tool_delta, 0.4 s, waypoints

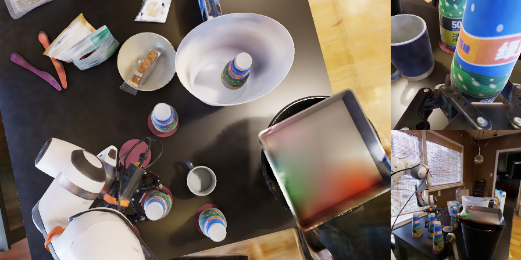R -62 1095 -120, 72 56 -40, -48 0 -88, 69. Camera 1153, 3 100 8, 100 -3 0

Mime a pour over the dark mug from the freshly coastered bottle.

R535503481495495487460
